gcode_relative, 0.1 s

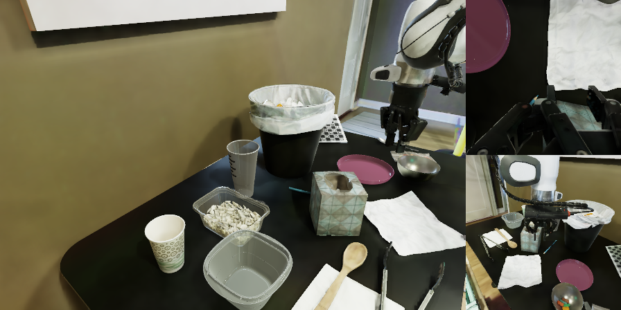R 390 -177 199, -1 3 -100, -80 59 3, 40. Camera 221 604 543, 63 -62 -46, -72 -69 -4

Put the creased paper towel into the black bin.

G91 G1 X-2.0 Y0.3 Z-24.9 A0.0 B-0.1 C0.1 S39.7
